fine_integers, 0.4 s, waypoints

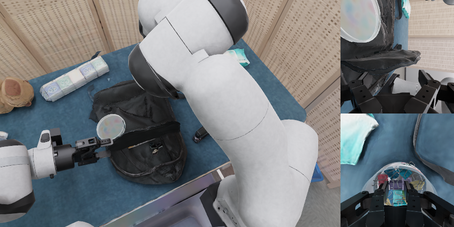R 608 -311 31, 1 -5 -100, -44 90 -5, 28. L 283 97 136, -2 -95 -32, -1 -32 95, 79. Camera -12 -5 805, 44 -17 -88, -38 -93 -1
60776,-31094,3144,-7097,30591,-802,2795,28273,9672,13606,18993,-238,-184,7948

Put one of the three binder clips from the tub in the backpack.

60756,-30951,2812,-7095,30702,-141,8,28267,9675,13606,18993,-240,-186,7952
